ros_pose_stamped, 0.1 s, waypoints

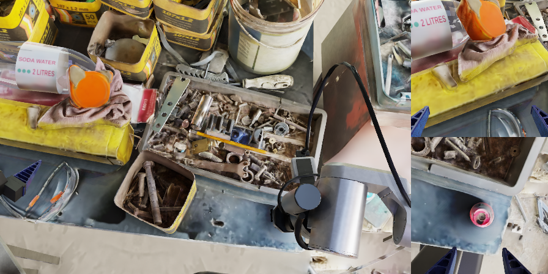R 289 -153 89, 17 4 -99, 17 -99 -1, 47. L 344 406 174, 75 -33 -58, -41 -91 -1, 103. Camera 130 13 949, 34 4 -94, 12 -99 0
right_pose: {position: {x: 0.2891, y: -0.1528, z: 0.0894}, orientation: {x: -0.993, y: -0.085, z: -0.085, w: 0.012}}
right_gripper: {position: 0.0472}
left_pose: {position: {x: 0.3444, y: 0.4055, z: 0.1742}, orientation: {x: 0.867, y: -0.190, z: 0.451, w: 0.090}}
left_gripper: {position: 0.1034}

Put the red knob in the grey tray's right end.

right_pose: {position: {x: 0.2962, y: -0.1533, z: 0.0545}, orientation: {x: -0.993, y: -0.086, z: -0.085, w: 0.012}}
right_gripper: {position: 0.0487}
